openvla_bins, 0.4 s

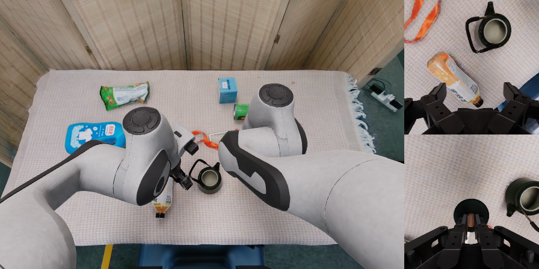R 154 53 774, 1 41 91, -93 34 -14, 10. L -83 124 712, 8 46 88, 73 58 -37, 85. Camera 880, -1 -41 -91

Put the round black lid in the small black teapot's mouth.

102 138 121 128 128 128 0 90 126 124 132 125 131 254
